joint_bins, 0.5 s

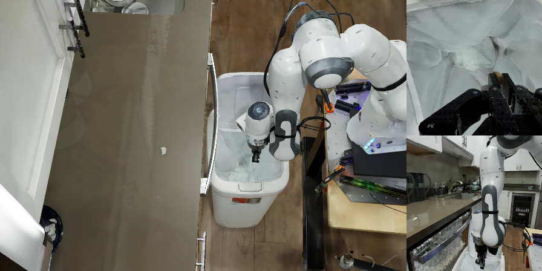R joints 9 43 1 -144 11 183 2, 369 46 -306, -9 -2 -100, 6 100 -2, 12. Camera 525 849 1403, 3 -45 -89, -100 -8 1

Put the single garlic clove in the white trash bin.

123 156 127 143 119 140 119 0
